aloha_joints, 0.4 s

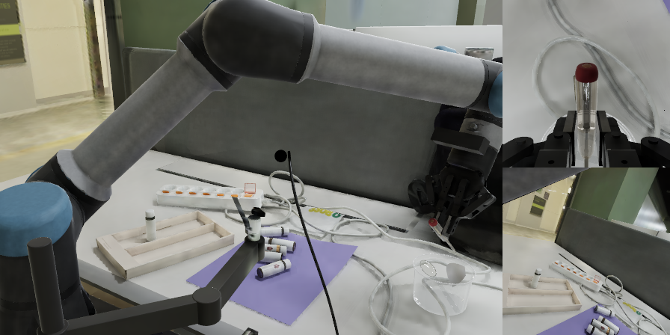R joints -229 -42 53 -76 -104 -206, 508 -470 179, -46 16 -87, 34 94 -1, 13. Camera -352 -606 566, 79 51 -33, 54 -84 0
[-3.996, -0.725, 0.925, -1.323, -1.814, -3.588, 0.15]

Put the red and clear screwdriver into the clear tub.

[-3.996, -0.717, 0.921, -1.321, -1.814, -3.590, 0.00]
